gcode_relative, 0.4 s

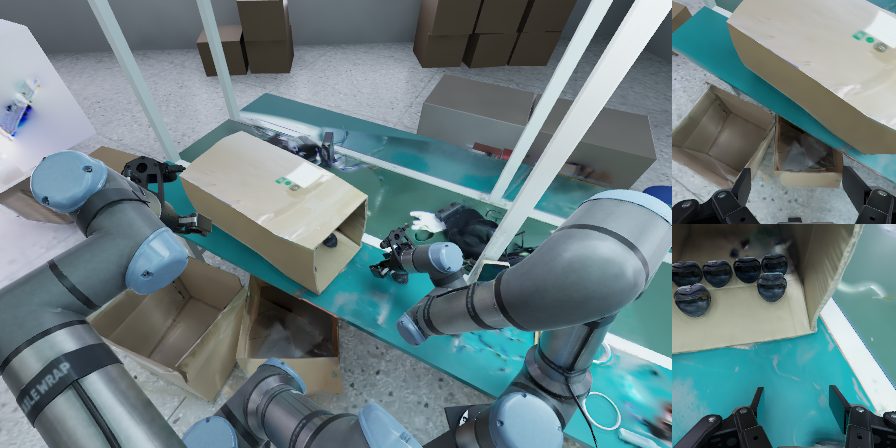R 498 -111 64, 50 40 -77, 64 -77 2, 65. L 372 364 408, 46 -1 -89, 0 -100 1, 87. Camera -76 66 926, 66 -4 -75, -7 -100 -1

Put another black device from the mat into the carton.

T1 G91 G1 X-29.9 Y-51.0 Z9.1 A0.5 B0.3 C-1.1 S75.8
